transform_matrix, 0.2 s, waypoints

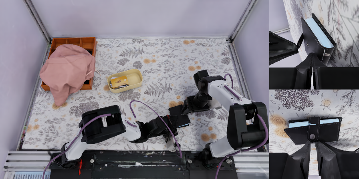R 226 -221 54, -3 11 -99, -99 -15 2, 13. L 198 -178 27, 31 -84 -44, -15 42 -90, 0. Camera -173 8 964, 50 2 -87, 1 -100 -2
right matrix: 0.150 -0.988 -0.035 0.226 -0.982 -0.153 0.109 -0.221 -0.113 0.018 -0.993 0.054; gripper: 0.013
left matrix: -0.939 -0.149 0.311 0.198 -0.345 0.416 -0.842 -0.178 -0.004 -0.897 -0.442 0.027; gripper: 0.000

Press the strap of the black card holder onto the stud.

right matrix: 0.141 -0.989 -0.034 0.223 -0.986 -0.144 0.084 -0.224 -0.088 0.022 -0.996 0.046
left matrix: -0.939 -0.148 0.311 0.198 -0.344 0.415 -0.842 -0.178 -0.004 -0.898 -0.441 0.028
